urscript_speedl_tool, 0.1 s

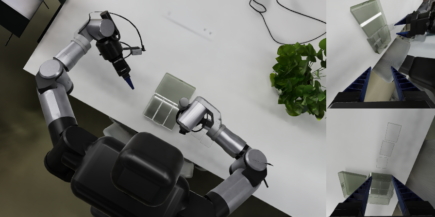R 89 1407 176, 2 100 0, -35 1 -94, 61. L -151 1325 328, 42 68 -60, 34 -73 -59, 62. Camera 1491, -1 99 17, 100 1 0

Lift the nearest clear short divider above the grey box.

speedl(in_tool([0.002, 0.000, 0.068, -0.03, -0.02, 0.20]), a=5) # right
rq_move(102) # right
speedl(in_tool([0.000, 0.000, 0.000, 0.00, 0.00, 0.00]), a=5) # left
rq_move(103) # left
